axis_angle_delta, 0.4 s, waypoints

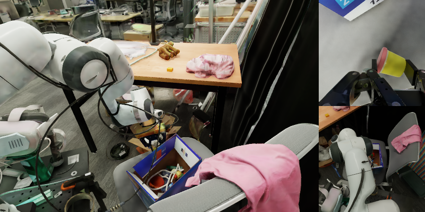R 497 365 -319, 12 -24 -96, -97 17 -17, 46. Camera 370 -303 424, 19 80 -57, 96 -28 -7

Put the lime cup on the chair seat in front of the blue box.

position: 0.4 0.1 -1.5; rotation: -0.16 -0.97 0.17 2.6; gripper: 0.6
